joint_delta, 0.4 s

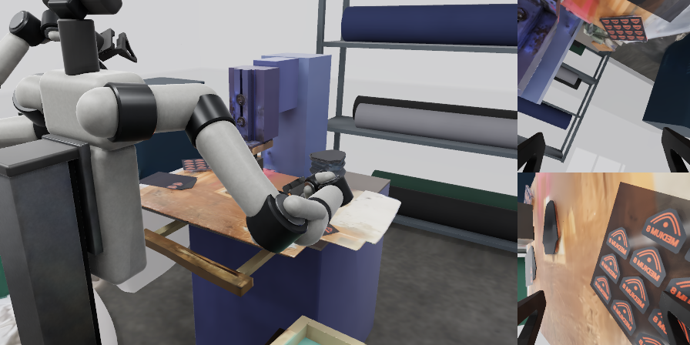R joints 6 54 2 -111 108 50 6, 453 -203 49, 50 68 -53, -5 -59 -80, 89. L joints 43 71 127 -141 30 -36 -90, 275 254 422, 79 1 -61, -33 85 -41, 89. Camera -492 -701 534, 79 52 -34, 55 -83 0

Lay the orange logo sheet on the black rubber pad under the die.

R526543495479500464476499
